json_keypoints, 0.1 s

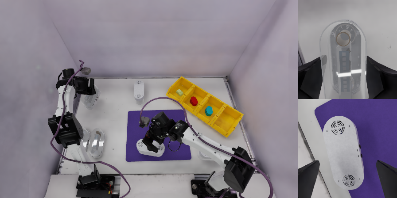R 203 11 144, 7 63 -78, 94 -31 -16, 94. L 502 416 164, 61 -18 -77, -19 -98 8, 62. Camera -83 6 989, 55 3 -84, 4 -100 -1
{"right": {"points": [193.9, -64.5, 237.4, 149.5, 28.2, 153.3, 256.1, -7.1, 135.1]}, "left": {"points": [428.0, 437.8, 256.6, 493.7, 375.6, 167.7, 509.3, 456.1, 161.0]}}

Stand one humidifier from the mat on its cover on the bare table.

{"right": {"points": [189.6, -50.8, 235.4, 141.3, 24.8, 137.3, 252.0, -3.3, 128.1]}, "left": {"points": [426.4, 449.7, 220.2, 485.7, 411.7, 120.9, 495.7, 451.4, 120.1]}}
